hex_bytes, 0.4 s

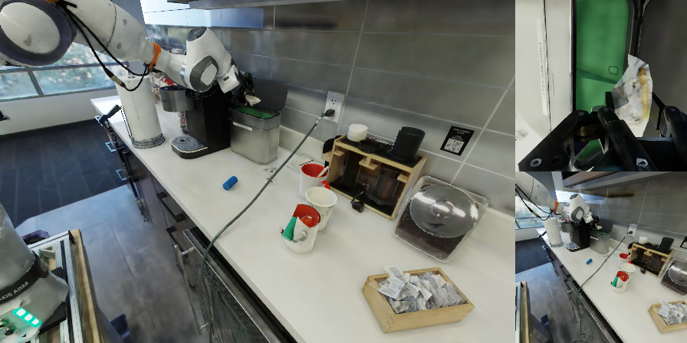R -28 257 956, 45 71 54, 45 -70 56, 39. Camera 521, 1 54 84, 100 -1 0

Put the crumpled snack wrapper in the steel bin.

80D808834800800800EB8
